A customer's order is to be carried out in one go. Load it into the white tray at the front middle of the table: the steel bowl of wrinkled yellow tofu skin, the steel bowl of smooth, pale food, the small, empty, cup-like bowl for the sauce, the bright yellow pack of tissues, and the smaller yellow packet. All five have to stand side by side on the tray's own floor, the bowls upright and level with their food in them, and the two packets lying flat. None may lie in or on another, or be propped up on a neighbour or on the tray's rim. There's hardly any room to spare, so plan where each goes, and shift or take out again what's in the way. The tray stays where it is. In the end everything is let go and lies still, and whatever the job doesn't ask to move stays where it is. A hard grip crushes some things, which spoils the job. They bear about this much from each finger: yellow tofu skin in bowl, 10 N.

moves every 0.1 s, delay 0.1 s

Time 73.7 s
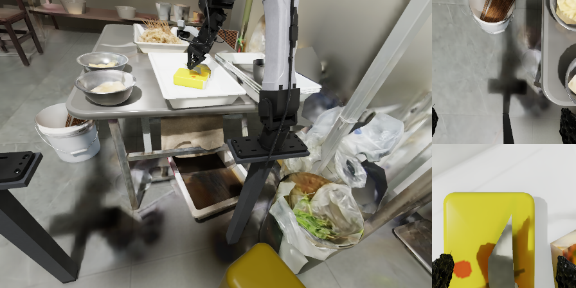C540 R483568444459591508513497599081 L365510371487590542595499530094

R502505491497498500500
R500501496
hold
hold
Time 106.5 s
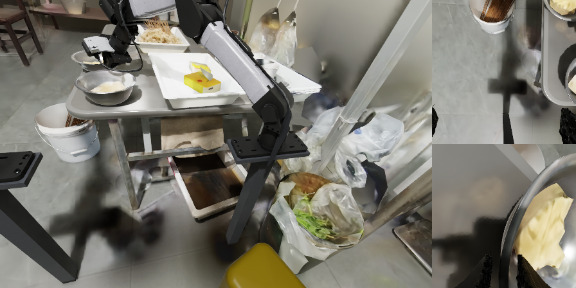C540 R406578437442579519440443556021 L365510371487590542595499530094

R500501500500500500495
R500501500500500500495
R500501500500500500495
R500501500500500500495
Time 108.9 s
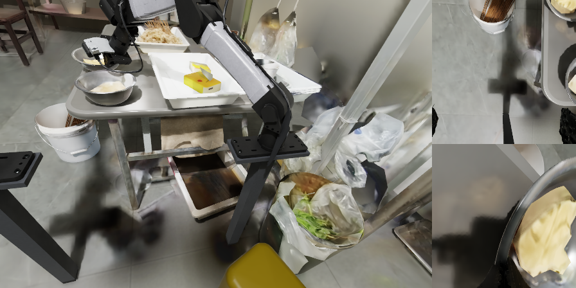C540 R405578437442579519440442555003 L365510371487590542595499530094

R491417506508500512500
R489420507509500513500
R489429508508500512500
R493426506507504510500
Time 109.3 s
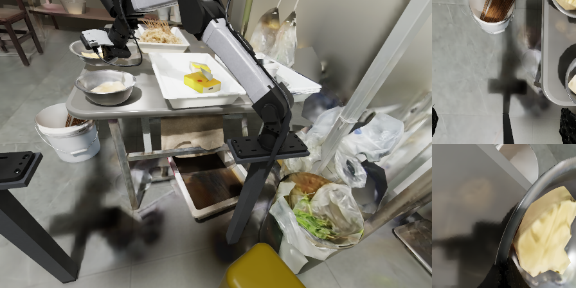C540 R406572437440578520441440554003 L365510371487590542595499530094

R497419504505507509500
R497423504505507509500
R495429503505505510500
R506420501503511509500
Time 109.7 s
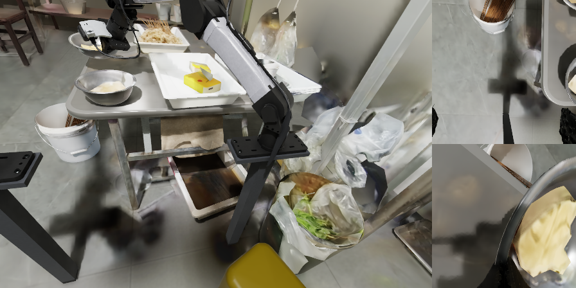C540 R406566438441578523442440556003 L365510371487590542595499530094

R506427500503510509500
R515412500502515508500
R509417501504512510500
R519424501503514508500
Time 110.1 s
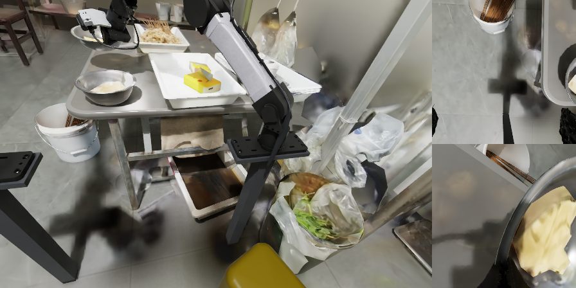C540 R409559438444578526446441560003 L365510371487590542595499530094

R528431501502516507500
R539437500500519505500
R530446501501515506500
R533454504501516506500
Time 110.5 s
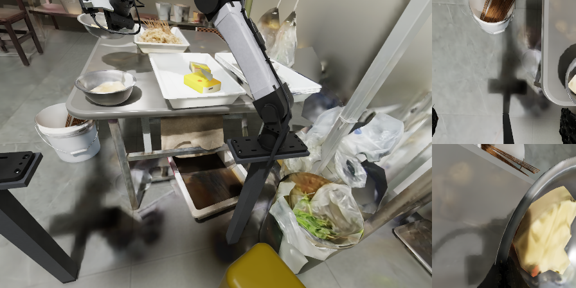C540 R416548437447579532454442567003 L365510371487590542595499530094

R537463506501516505500
R545467507501518505500
R534462512503516507500
R533459516505517509500
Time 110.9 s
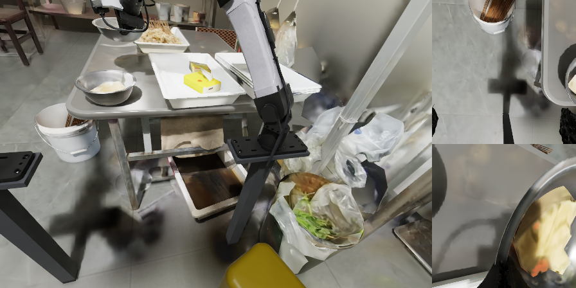C540 R429547433456583533460448576003 L365510371487590542595499530094

R533461516506517510500
R541468513505519508500
R530466515506516509500
R528468518507516510500
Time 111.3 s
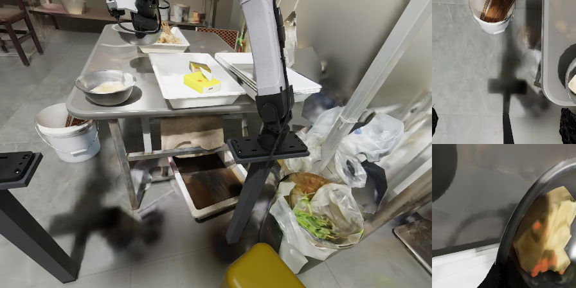C540 R442548433463585537469451582003 L365510371487590542595499530094

R528473518508517510500
R536479516507519509500
R526475517507516509500
R523479519508516510500
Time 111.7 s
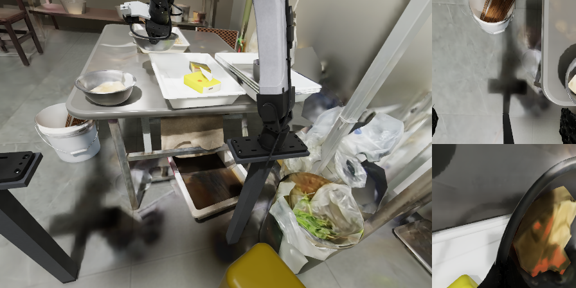C540 R451551433468586539477453585003 L365510371487590542595499530094

R521485520509517510500
R524491518508518509500
R519495519507517508500
R510493521508515508500
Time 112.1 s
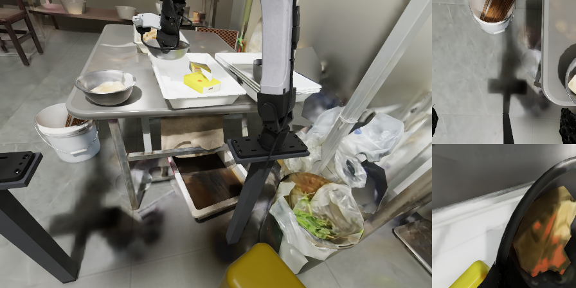C540 R461557434474587542487454588003 L365510371487590542595499530094

R504491521508513509500
R500485520509511509500
R499487519508509507500
R498488518507508505500
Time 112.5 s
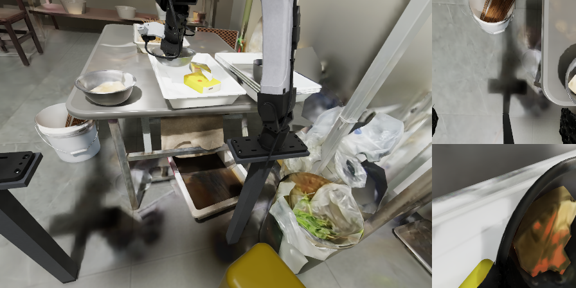C540 R464563434477587544496454589003 L365510371487590542595499530094

R498491517506507504500
R499494516505507504500
R499497515504506503500
R499500514504506502500
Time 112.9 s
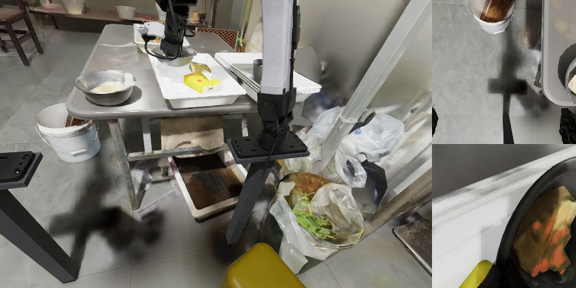C540 R464563435477586545499453588003 L365510371487590542595499530094

R499503514504506501500
R500503514503506501500
R499499514504505502500
R499496513504505503500
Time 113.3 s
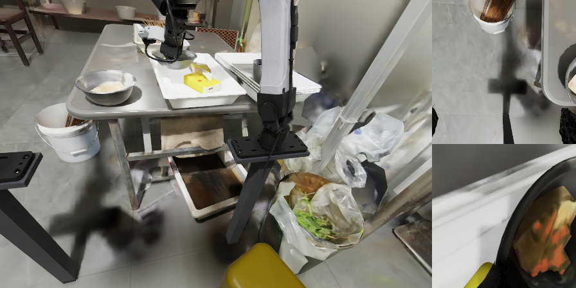C540 R464566435479587544499455589003 L365510371487590542595499530094

R498493513505505503500
R498492514505505503500
R498492514505505503500
R498492514505504503500
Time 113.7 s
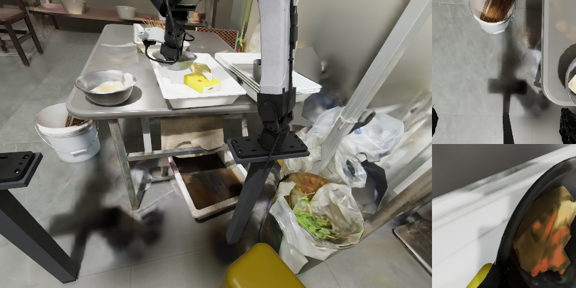C540 R465567435480587544500455589003 L365510371487590542595499530094

R498492512504504503500
R499494510503503502500
R499495507502502501500
R498495505
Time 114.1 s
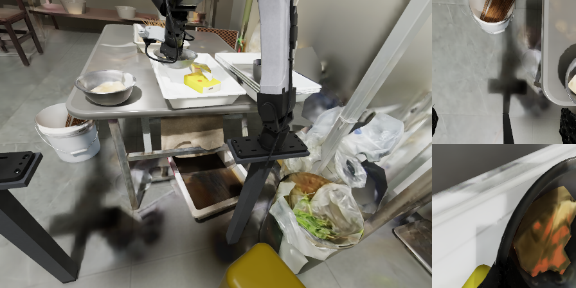C540 R465566437479586547503452588003 L365510371487590542595499530094

R497495503
R497494503
R498495502
R499497501
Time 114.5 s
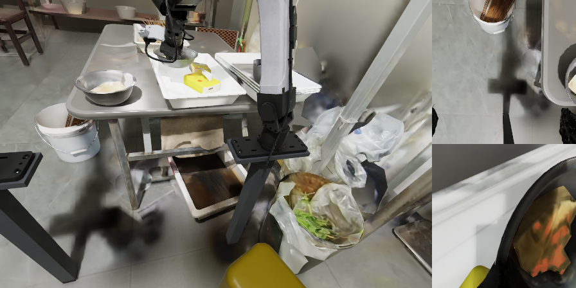C540 R464566438480585548504452587003 L365510371487590542595499530094

hold
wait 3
R501510500
R501517500
R501520500
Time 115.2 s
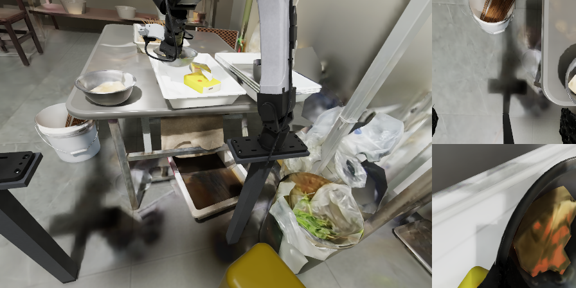C540 R464565439479585549505451587003 L365510371487590542595499530094

R502524498
R504526496
R504525496
R504520496
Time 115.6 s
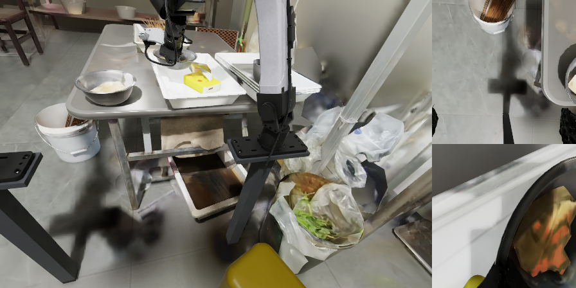C540 R463569440479584550505450587003 L365510371487590542595499530094

R503518496
R504518495
R504519495
R505520494
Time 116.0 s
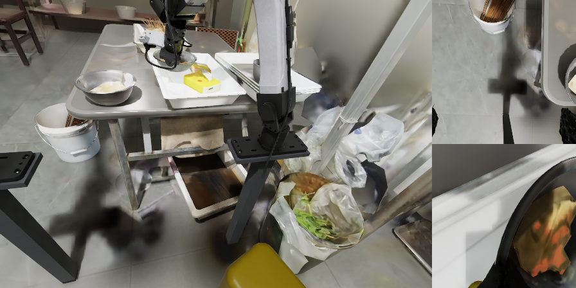C540 R463571441478584550506450586003 L365510371487590542595499530094

R504520494
R504518494
R505517494
R505516494
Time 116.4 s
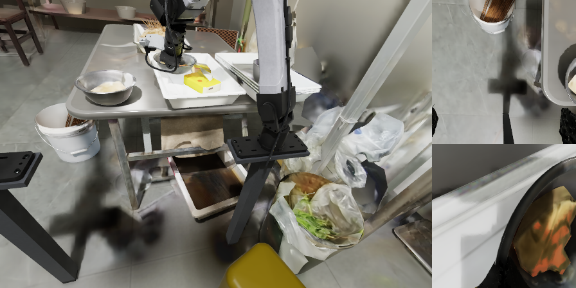C540 R463573441479584550506450586003 L365510371487590542595499530094

R505515493
R505514493
R505514493
R505513493
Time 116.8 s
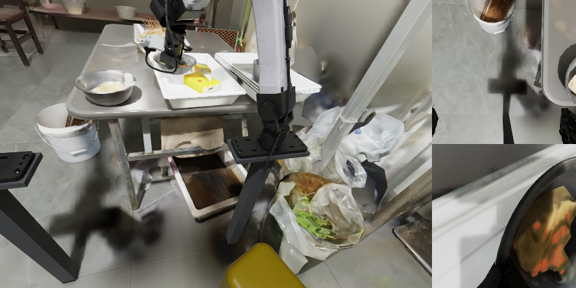C540 R463573441478584550506450586003 L365510371487590542595499530094

R505513493
R505512494
R502507496
R500502498
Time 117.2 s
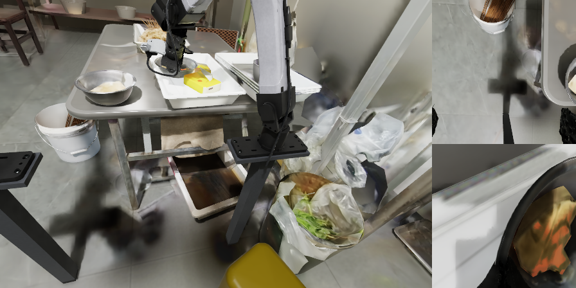C540 R464576440480585549505451587003 L365510371487590542595499530094

hold
hold
R499500499500500500530
R499500499500500500530
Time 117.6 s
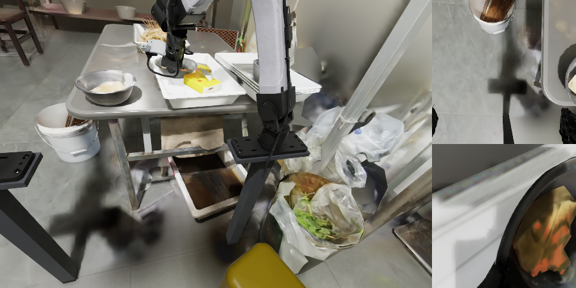C540 R464576440479585549505451587009 L365510371487590542595499530094

R500501498500500499517
R502502497
R502503497
R503503497
R503502497
R503502498
R503502498
R503503498
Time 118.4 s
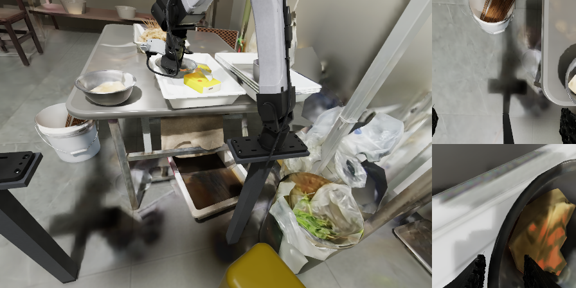C540 R464576440479584550506450586032 L365510371487590542595499530094

R503503498
R503503498
R502503497
R502502498
R502502498
